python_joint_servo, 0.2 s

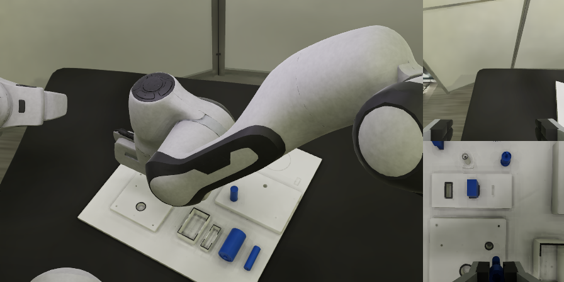R joints 12 43 36 -107 -36 138 137, 432 206 77, -1 0 -100, -39 -92 0, 12. L joints 95 36 -58 -126 119 185 -24, 518 482 209, 71 -1 -71, -1 -100 0, 75. Camera -125 64 955, 61 5 -79, 9 -100 0
right.servo_j([0.207, 0.754, 0.632, -1.870, -0.636, 2.410, 2.392])
right.gripper.move(0.012)
left.servo_j([1.658, 0.625, -1.010, -2.191, 2.085, 3.225, -0.423])
left.gripper.move(0.075)

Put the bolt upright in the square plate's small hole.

right.servo_j([0.247, 0.810, 0.598, -1.820, -0.662, 2.422, 2.424])
right.gripper.move(0.000)
left.gripper.move(0.078)
